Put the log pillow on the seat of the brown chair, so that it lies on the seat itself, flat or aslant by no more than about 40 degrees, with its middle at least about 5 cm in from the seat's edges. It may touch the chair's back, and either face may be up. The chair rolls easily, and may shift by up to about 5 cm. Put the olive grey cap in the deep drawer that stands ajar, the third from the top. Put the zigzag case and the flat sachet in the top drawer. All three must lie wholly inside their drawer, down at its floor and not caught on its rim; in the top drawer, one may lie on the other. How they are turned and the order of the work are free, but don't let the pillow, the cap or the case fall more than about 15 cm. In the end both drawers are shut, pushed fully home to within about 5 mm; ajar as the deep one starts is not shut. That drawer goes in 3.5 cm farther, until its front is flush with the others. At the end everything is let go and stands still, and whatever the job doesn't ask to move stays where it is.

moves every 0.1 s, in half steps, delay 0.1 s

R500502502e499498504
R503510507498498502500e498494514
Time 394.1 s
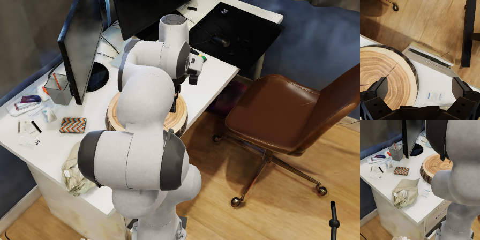C549 R496744481500600501483501401085e477660364

R506522513495498503500e497486532
R511534522495498507500e495476554
R513544531494496509500e495474570
R517554533492496511500e499472583
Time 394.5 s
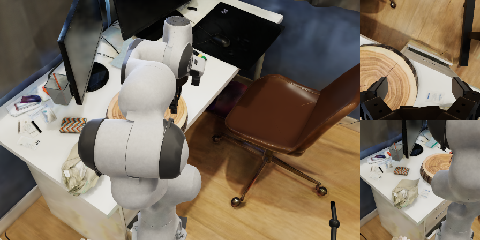C549 R497751484496600498485497401085e477656373

R523568534492496513500e506472598
R526580537493496517500e514476610
R531590533493498519500e523484617
R531602531493498519500e534492627
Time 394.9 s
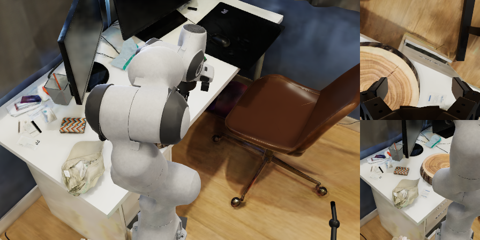C549 R502764490487599493488491401085e479653390

R534614530494498521500e547502631
R535626522498502524500e562516630
R537634512498504524500e577530626
R532640501500504524500e586544620
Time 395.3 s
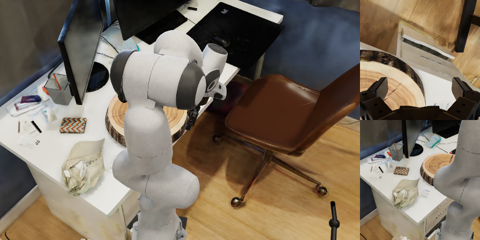C549 R510792494469594489489485402085e492656419

R525644494502506527500e600558610
R521648485504510527500e610572595
R512652474504512523500e614586582
R499650467507512521500e613598565
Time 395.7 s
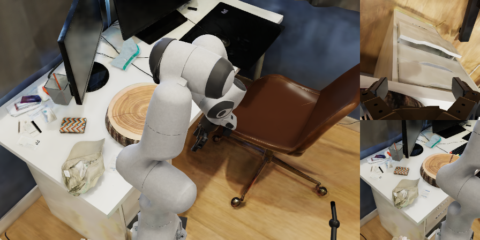C549 R514819490454588491487483402085e510667437

R488644460507514521500e612606545
R481636456507516521500e609614530
R471630455507518519500e603618515
R459620453505518517500e591618501
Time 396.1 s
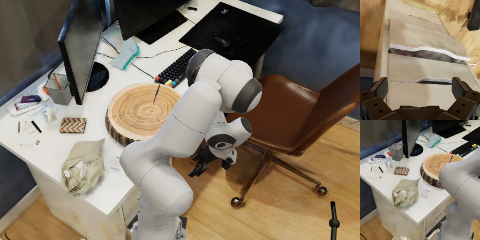C549 R511848480440580500479484404085e532688446

R449608453506516515500e579616489
R444594456506516513500e568612481
R441580462504516511500e555604475
R441568466502514511500e545596471
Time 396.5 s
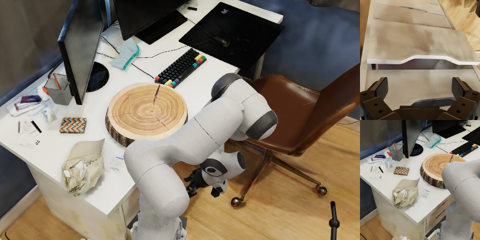C549 R500869470432573509469483406085e547711444

R441556474502512511500e535586471
R449544479503510509500e525572474
R458534485503508505500e518558479
R469522493502506502500e511540484
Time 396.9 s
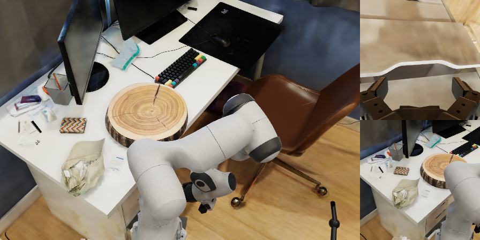C549 R488880463428568516463482409085e554728439

R482512499e506524491
R496504501e503508496
hold
hold
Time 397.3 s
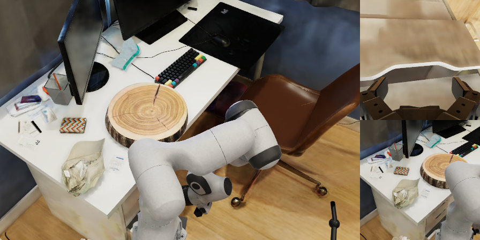C549 R485882462428568517461482410085e555733437

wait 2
R487508506500500502460
R474516510500500502460
R465522515500500500460
R466524513500500498460
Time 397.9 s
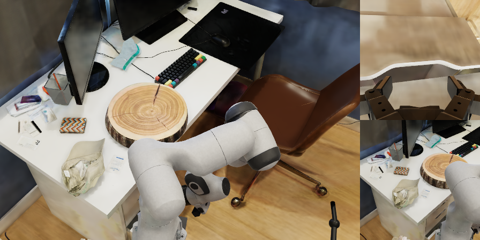C549 R481885464428567517462482409065e555736438

R469520513500500500460
R472520512500502500460
R474520512500500500460
R472518512500500500462
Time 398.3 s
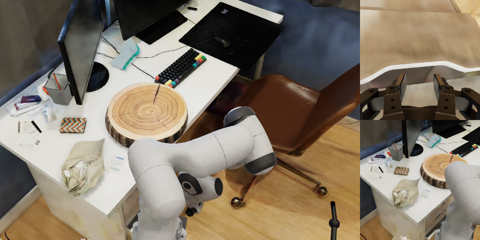C549 R476888466428567518461482410034e554742438

R481514507500500500470
R489514506500500500479
R491512507500500500488
R493512507
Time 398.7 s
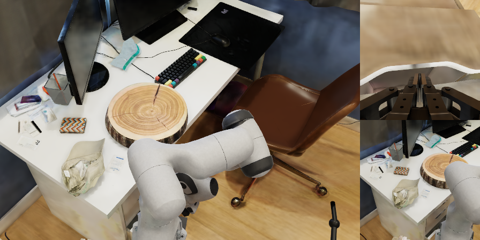C549 R472891468427566518461482410002e553746439

R493510503
R496508501e489502516
R498508502e489500516
R498510500
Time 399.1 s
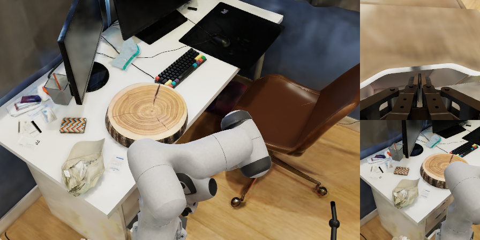C549 R471892468428566518461482410002e552748440

R500508500
R500508498
R500510498
R500512498
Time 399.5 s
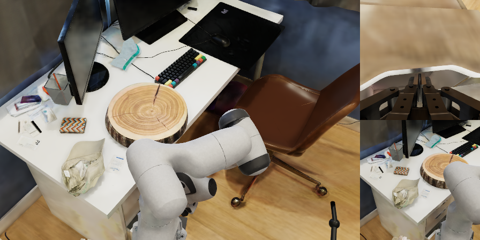C549 R471893469427566518461482410002e551748442

R500512498
R500512498e492504511
R500512498e492504511
R500512498
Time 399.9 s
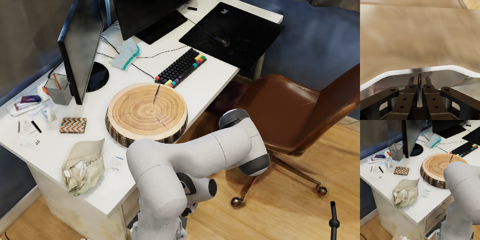C549 R471893469427566518461482410002e551748442

R502512498
R503512496
R503512496
R503512496
R505514497
R507516495
R516516488
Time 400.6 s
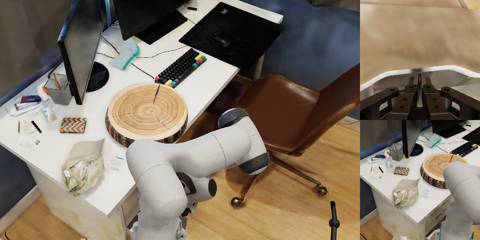C549 R471893469427566518461482410002e551747442

R525516482497500495499
R541516470495498493499
R553516462495498493499e498480510
R564516456495498493499e499476508
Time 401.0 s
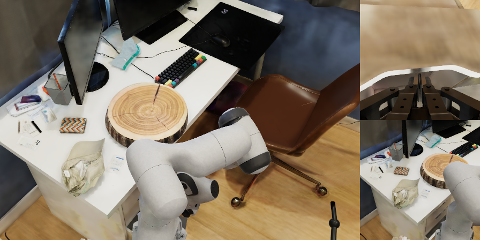C549 R475893466427566518461482410002e551745442

R569516453493498493499
R569516451493496491499
R569516451493496493499
R569518451493498493499
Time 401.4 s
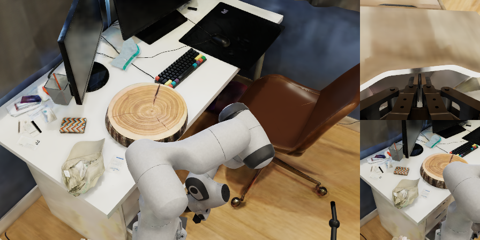C549 R487893458429569515461480410002e552739442

R569518451493498493499
R569518451493498493499
R569518451493498493499
R569518451493496493499
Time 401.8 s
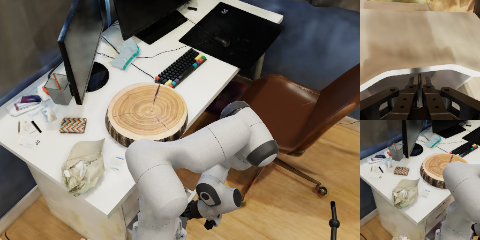C549 R499892450431571513461479410002e553735441

R569518451493496493499
R569518451493498493499
R569520451493498493499
R569520451493498493499
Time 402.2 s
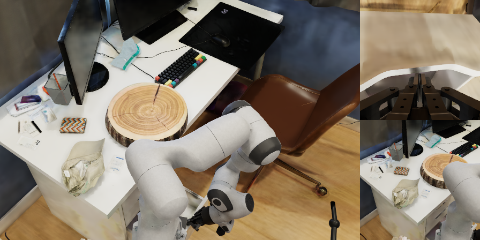C549 R510892443432573511461478411002e554733439

R567520450493496493499
R562520454493496493499
R558520455493498493499
R549520463493498493499
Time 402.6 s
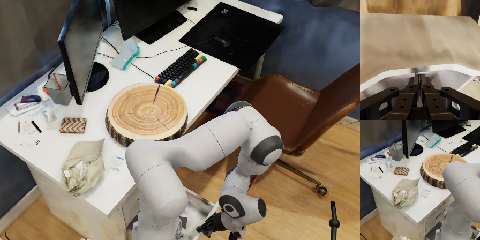C549 R523892434434574509461476411002e555731438

R540520468495498493499
R526520478495498495499
R517520483
R510508487
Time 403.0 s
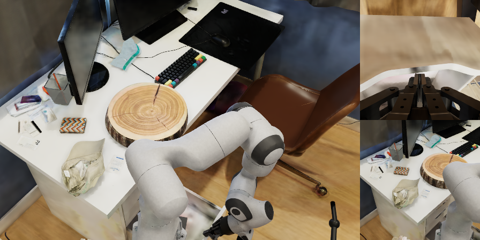C549 R528892431435575508461475411002e555730437

R508494489
R505468495
R499444504
R497412530497500493540
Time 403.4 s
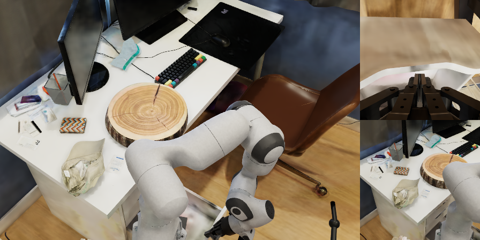C549 R528889430436577506461475411002e554726438

R498400546492500485540
R497392554491500480540
R496394552491500482538
R500398547490502484529
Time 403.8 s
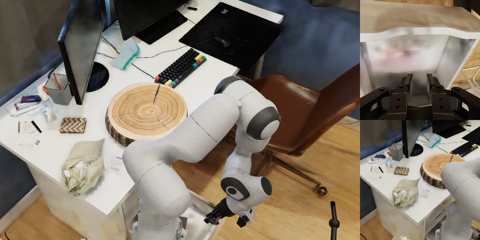C549 R529869439444583503459476412025e545704442

R501398545490502484521
R498396548491500482513
R498396548491500482505
R500396547491500482500
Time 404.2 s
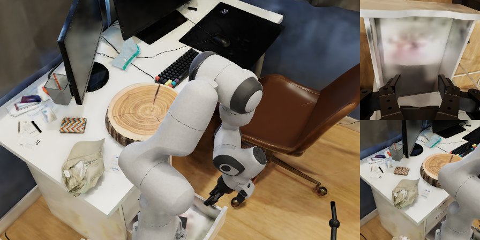C549 R529848450455589499455476414050e528682444

R501396545490500484500
R498396546490502484500
R498396546490502484500
R501396545491500482500
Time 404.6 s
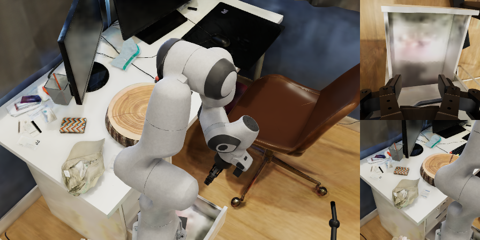C549 R529825462468594494450478416050e507664434

R503396545491500482500
R500396547491502482500
R501398545490502484500
R502440525493502491500
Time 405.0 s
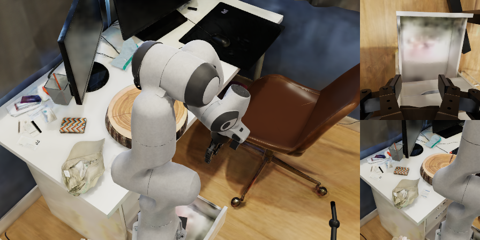C549 R530806471478597490448480417050e497656421

R503482505
R501512492
R502506498
R499496504
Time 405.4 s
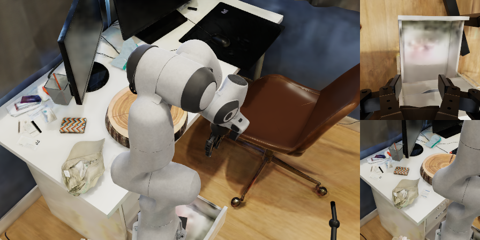C549 R530801473481597488446479418050e495654416

hold
hold
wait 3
R493500507500494500500e498500502
R470500521502476498500e491500503
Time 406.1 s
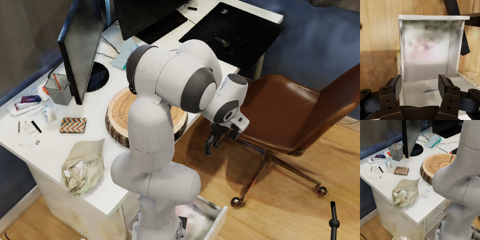C549 R530801473480597488447479418050e494654415

R437498540506452499500e483498505
R403498557511430498500e475498504
R376496561512414500500e469498501
R353494557514400500500e467498501
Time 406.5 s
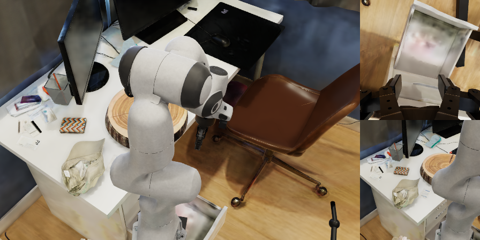C549 R511800484487598486494485401050e489654416

R330492547514392500500e464498496
R315492530516386501500e465496490
R308492509514382502500e468498487
R309492489514382502500e470498485
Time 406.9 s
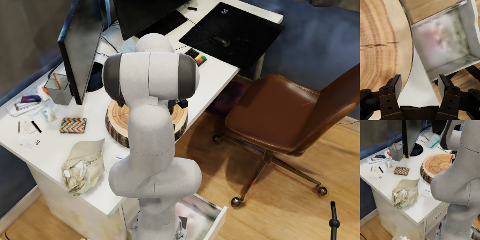C549 R478799491496599489563494423050e483653415

R320492470512388502500e474498484
R337492455512396502500e479498480
R359494446510408502500e483498481
R389494449508424503500e489498482
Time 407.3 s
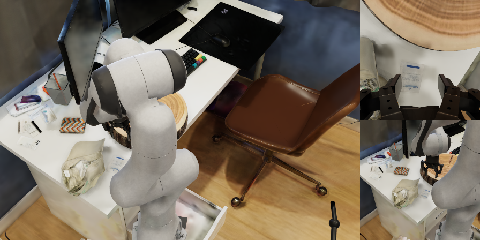C549 R440797484500600496600499493050e477653412

R422494457506446503500e492498487
R458496475504470501500e497500491
R487498490502488500500e501500496
hold
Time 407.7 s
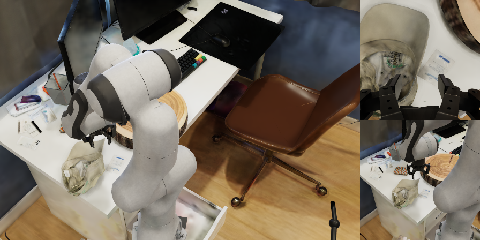C549 R426796476500600500596500527050e475653409

R506502503
hold
hold
hold
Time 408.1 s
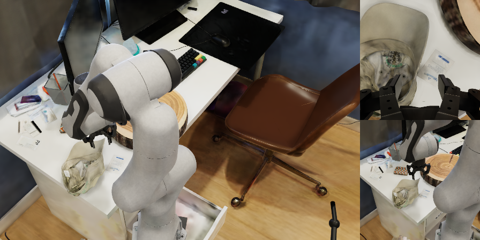C549 R426796476500600500596500528050e475653410

hold
R489520494
R480538489
R481556491
R492558499
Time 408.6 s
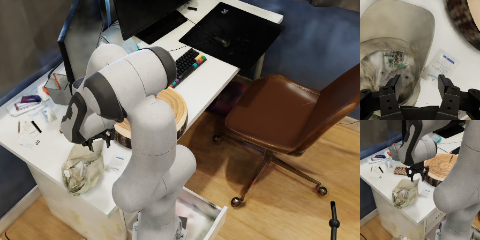C549 R423803474500600500596500528050e471654415

R501554506
R501556504
R499548504
R499540504
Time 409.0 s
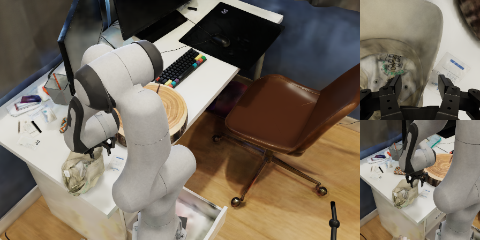C549 R423814474500600500596500528050e464658424

R499518504502500500460
R502504502502502500460
R502498502500502500460
R502498500500500500461
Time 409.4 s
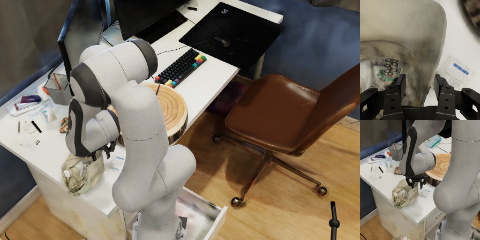C549 R423816474500600500596500527034e461660427

R500500500500500500470
R500500500500500500479
R500500500500500500488
R502502498498500498489
